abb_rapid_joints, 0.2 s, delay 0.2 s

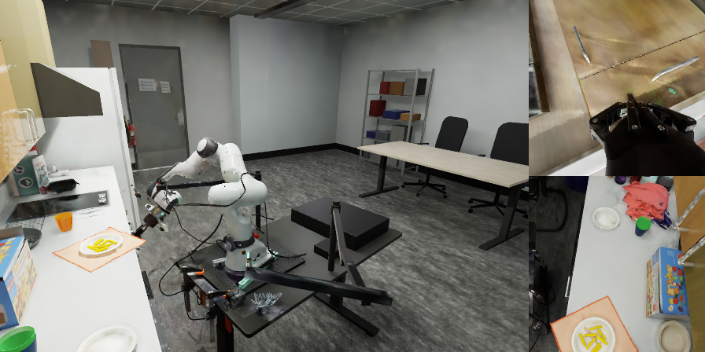R joints 63 -59 -136 -109 47 148 -107, 309 -568 -87, 86 2 -51, 21 90 39, 0. Camera 701 971 716, -63 -72 -30, -75 66 0
MoveAbsJ [63.2,-58.8,-136.2,-108.9,46.8,148.0,-107.0], vmax, fine, tool0;
g_MoveTo 0.3;

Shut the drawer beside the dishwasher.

MoveAbsJ [58.2,-53.2,-136.6,-112.3,45.6,143.0,-106.4], vmax, fine, tool0;
g_MoveTo 51.7;
